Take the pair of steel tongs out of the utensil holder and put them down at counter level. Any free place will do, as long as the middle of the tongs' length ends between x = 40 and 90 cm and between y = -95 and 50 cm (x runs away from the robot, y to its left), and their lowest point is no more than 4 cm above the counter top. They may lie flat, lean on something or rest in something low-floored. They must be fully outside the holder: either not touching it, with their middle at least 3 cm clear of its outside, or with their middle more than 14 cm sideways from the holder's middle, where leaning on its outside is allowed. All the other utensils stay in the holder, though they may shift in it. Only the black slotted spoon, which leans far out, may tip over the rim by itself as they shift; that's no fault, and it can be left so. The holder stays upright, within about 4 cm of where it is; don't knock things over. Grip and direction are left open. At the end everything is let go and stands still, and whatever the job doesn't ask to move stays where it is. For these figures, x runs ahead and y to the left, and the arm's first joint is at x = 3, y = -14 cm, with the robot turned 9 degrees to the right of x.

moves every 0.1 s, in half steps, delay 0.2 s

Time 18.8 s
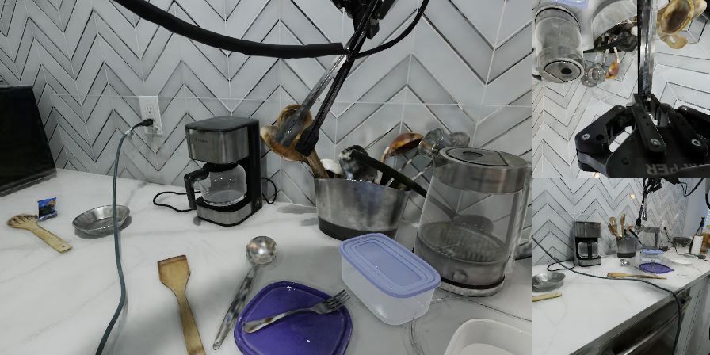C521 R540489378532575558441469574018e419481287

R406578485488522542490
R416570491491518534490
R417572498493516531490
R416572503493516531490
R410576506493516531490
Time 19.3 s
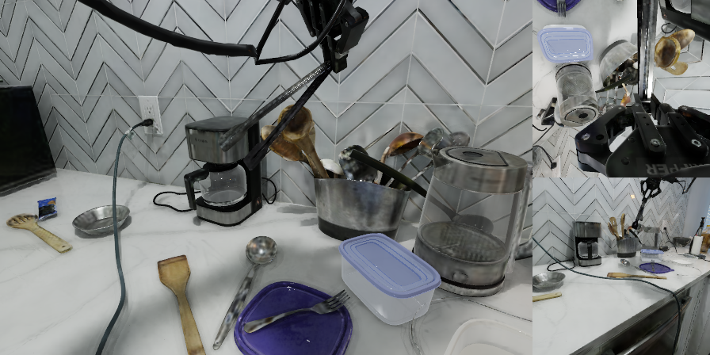C521 R529500376524585547459465584018e415478286

R425558504494510525490
R425558504495510523490
R421562503496512526490
R413570505494514529490
R424554505495510523490
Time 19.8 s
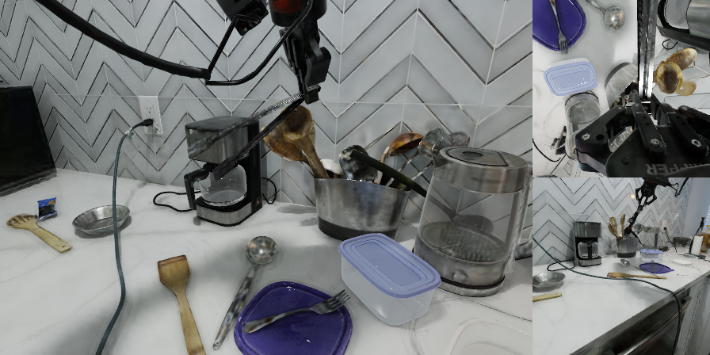C521 R520512378516590539474465590018e411477286

R423556507494510525490
R418560508493512526490
R410568509494514529490
R425554508495510523490
R422556509495510523490
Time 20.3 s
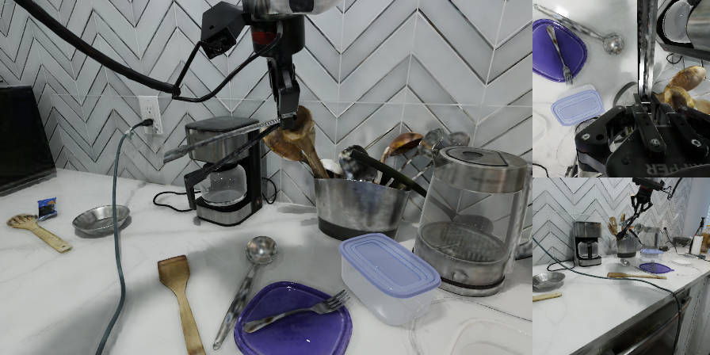C521 R510523379506594533488468594018e409476286

R418558508494512525490
R412568510492514528490
R425552508495510523490
R424556510494510525490
R421560510493512526490
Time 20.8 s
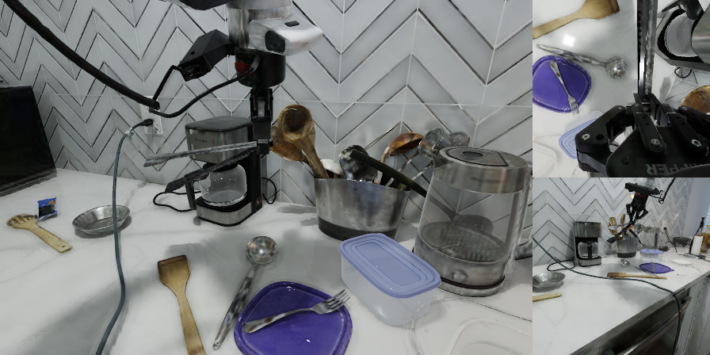C521 R499534381497596527501473596018e408476287

R415570514494516529490
R430556516497512524490
R429562520497512524490
R428566522497514528490
R423576523496516530490
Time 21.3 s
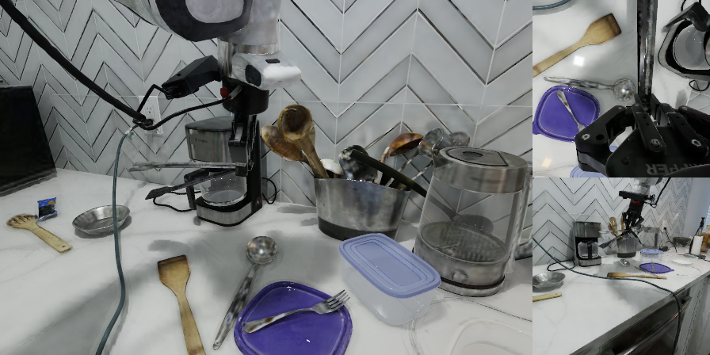C521 R490544382488597522513480597018e408477289

R435564522496512526490
R440570522497512524490
R443574524498514527490
R441582525497516528490
R450566521499512525490
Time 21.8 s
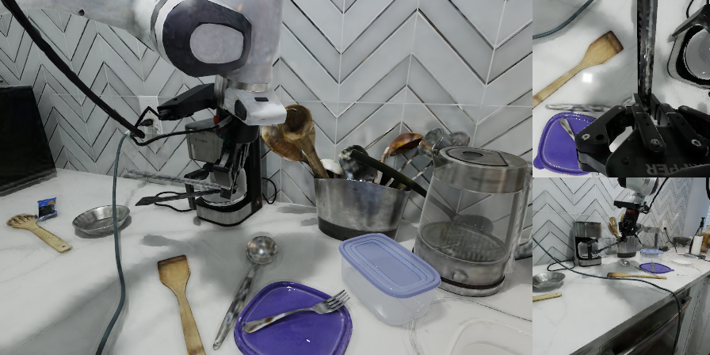C521 R482557384477596518524487596018e408479293

R459572522498510522490
R462576524500512523490
R464586525499514525490
R469570521498510522490
R476568520500508519490
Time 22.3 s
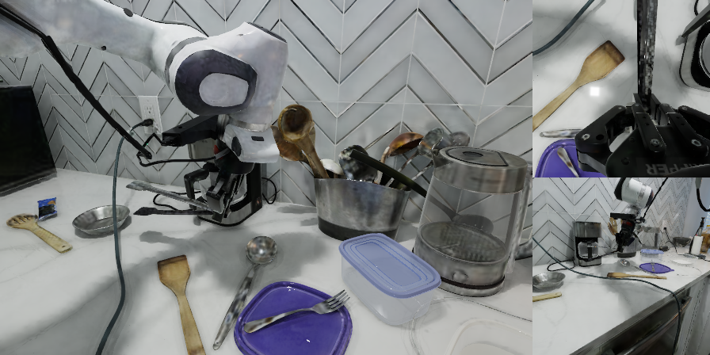C521 R478572387468593516533495594018e410484299

R480558521501508517490
R484550523503506514490
R487544525504506512490
R489536526505504510490
R489526526505504508490
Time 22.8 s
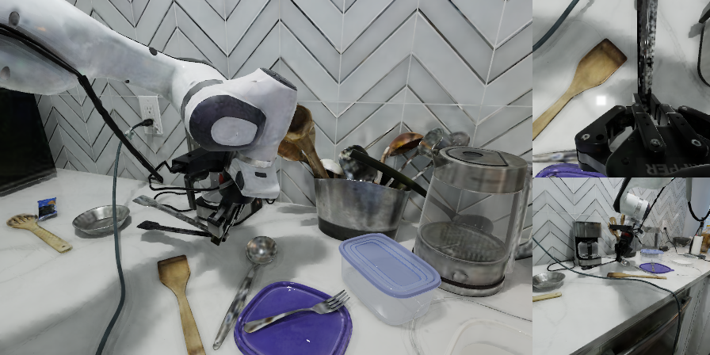C521 R476584387462591514537501593018e413488303

R490522524506502506490
R490518524506502506490
R490516524507502504490
R491516523509502505490
R491518523509502505490
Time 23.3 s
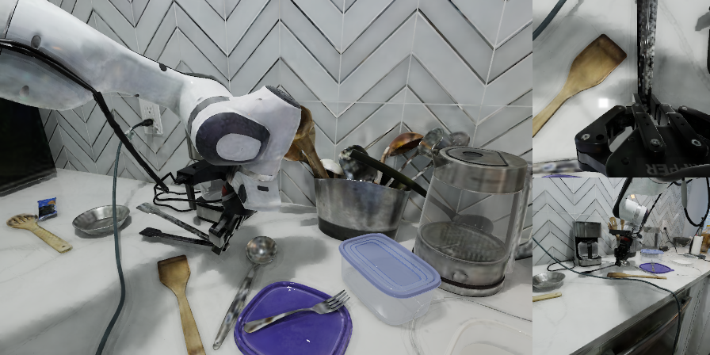C521 R476589388460591514538503592018e414491306

R492518521510502503490
R492512521508502502490
R494508522509500501490
R491502523511500502490
R491500523511500502490
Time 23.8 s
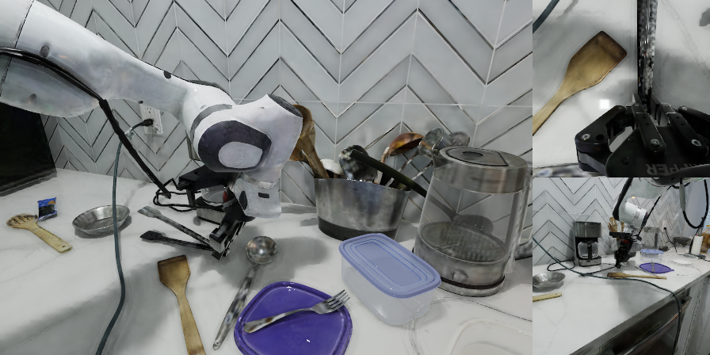C521 R476592387459590513539504592018e415492307

R492500521511500502490
R492500521511500502490
R492502516508500502490
R495502509
R496502502
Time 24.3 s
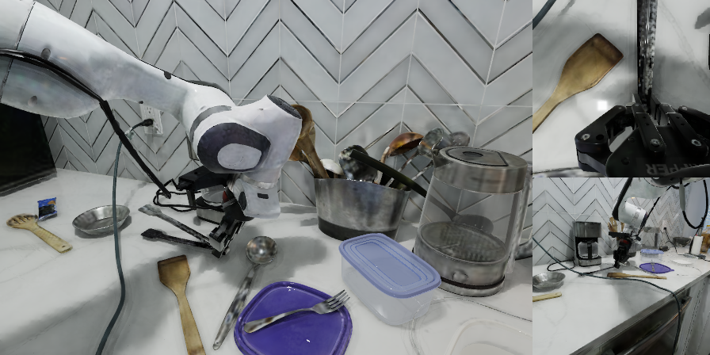C521 R475592390459590516539501592018e415492307

hold
hold
hold
hold
hold
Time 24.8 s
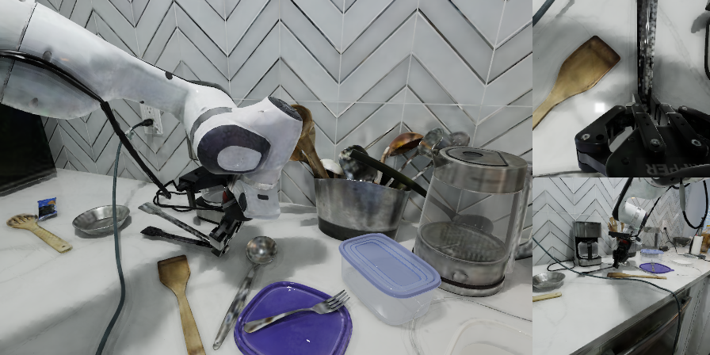C521 R475592391458589517539500592018e415492307

R498500499500500500528
R498500499500500500528
R500498500500500500527
R500498500500500500519
R500498500500500500510
hold
